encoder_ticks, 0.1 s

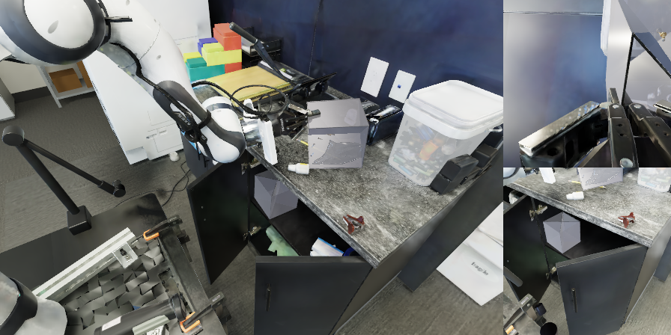R joints 36 45 -19 -102 -132 112 72, 800 112 586, 92 -36 19, 16 -12 -98, 4. Camera 291 -361 984, 39 63 -67, 85 -52 0
2454,2565,1831,892,545,3322,2870,4

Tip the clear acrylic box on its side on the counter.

2468,2461,1865,834,507,3447,2863,0
